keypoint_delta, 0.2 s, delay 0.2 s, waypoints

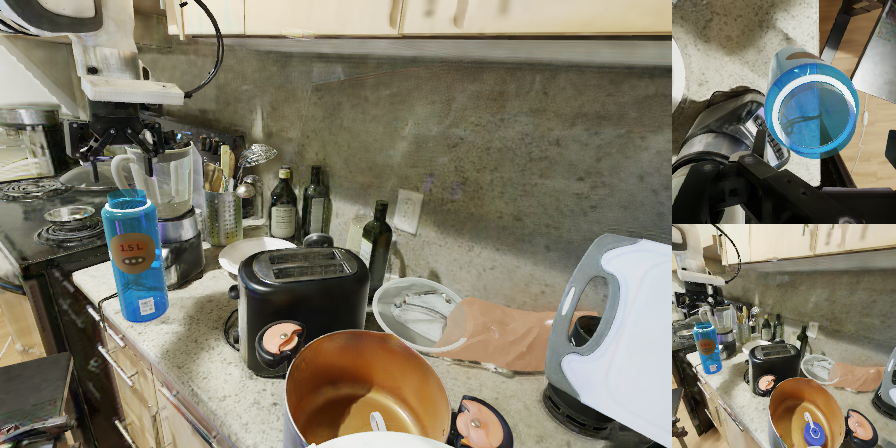R -380 195 590, -2 100 -2, -65 -2 -76, 85. Camera 658, 4 39 92, 100 -9 0

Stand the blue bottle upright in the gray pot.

R499535498507498508501503502
